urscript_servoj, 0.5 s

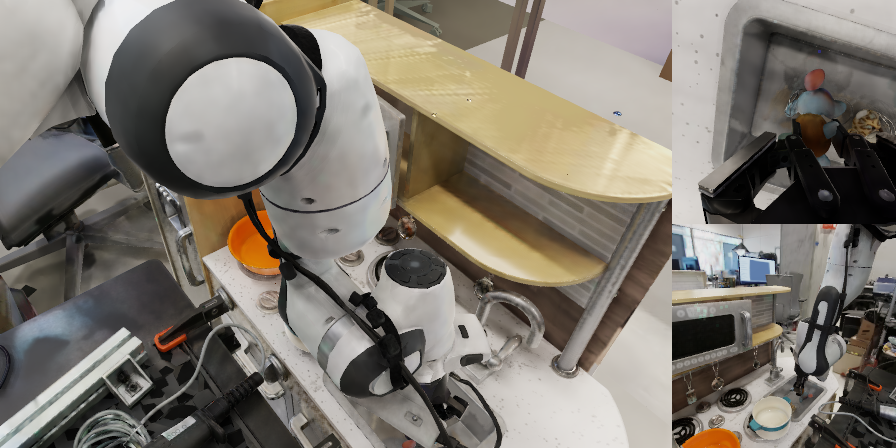R joints -3 60 -6 -114 -3 180 -19, 550 -101 -1, 10 -9 -99, -27 96 -12, 34. Camera 211 -333 777, 43 58 -69, 81 -59 0
servoj([-0.0535, 1.0399, -0.1036, -1.9829, -0.0535, 3.1354, -0.3367])
rq_move(157)

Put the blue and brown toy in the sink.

servoj([-0.0460, 1.1251, -0.1178, -1.8999, -0.0472, 3.1355, -0.3240])
rq_move(254)
